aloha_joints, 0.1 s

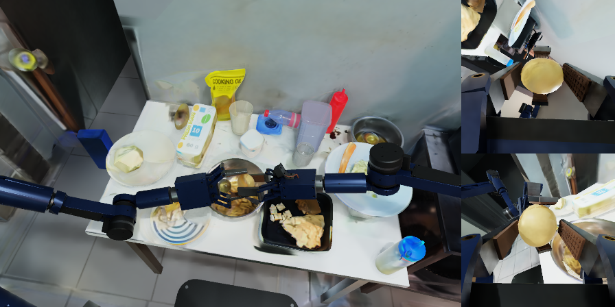R joints -9 43 -99 4 -24 109, 387 23 253, 0 95 -31, 86 -16 -49, 58. L joints 41 45 -106 -65 -43 -117, 395 20 251, 28 -95 12, 52 26 81, 58. Camera 17 -1 931, 56 9 -82, 16 -99 0
[0.713, 0.794, -1.845, -1.142, -0.748, -2.046, 0.76, -0.160, 0.742, -1.726, 0.063, -0.418, 1.902, 0.77]

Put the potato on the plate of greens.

[0.713, 0.794, -1.845, -1.142, -0.748, -2.046, 0.71, -0.160, 0.743, -1.725, 0.062, -0.419, 1.901, 0.63]
